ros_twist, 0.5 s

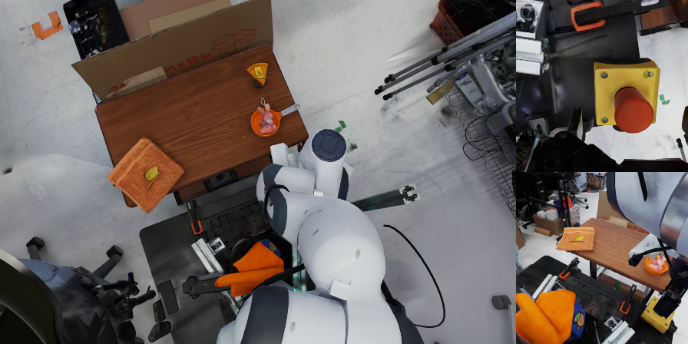R 311 -208 93, 0 -1 -100, 99 -16 0, 87. Camera 186 -17 1154, 16 -6 -99, -33 -94 0

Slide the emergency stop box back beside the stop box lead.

twist: {linear: {x: 0.003, y: 0.008, z: -0.098}, angular: {x: 0.01, y: 0.01, z: -0.01}}
gripper: {position: 0.086}
